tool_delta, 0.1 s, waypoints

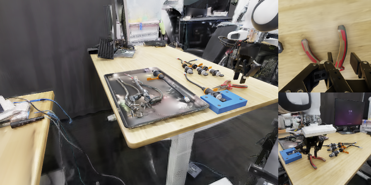R 445 296 644, 0 100 1, 20 1 -98, 38. Camera 346, -1 48 88, 100 3 0

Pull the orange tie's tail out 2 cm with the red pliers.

R485486497498500480550
